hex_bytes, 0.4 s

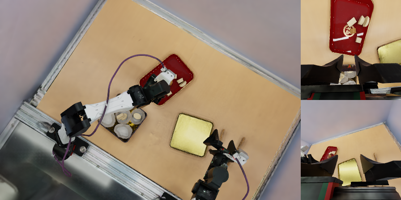R 293 1250 29, 46 20 86, 79 34 -50, 81. L 20 1380 242, 33 84 43, 79 1 -62, 41. Camera 1485, 0 99 14, 100 0 0

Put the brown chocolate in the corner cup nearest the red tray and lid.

8008008008008008000009A88D597480F8656E57D6
